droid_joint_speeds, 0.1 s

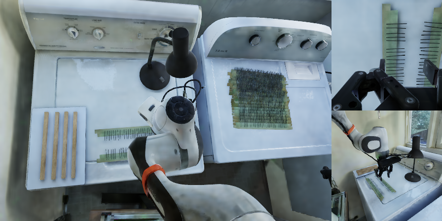R joints 12 -7 1 -153 0 147 -84, 411 95 92, 2 0 -100, -99 -12 -2, 62. Camera 278 222 875, 26 -20 -95, 2 -98 21

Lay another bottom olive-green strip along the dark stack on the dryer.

[0.01, -0.01, -0.01, 0.00, 0.00, -0.01, 0.00, 0.29]
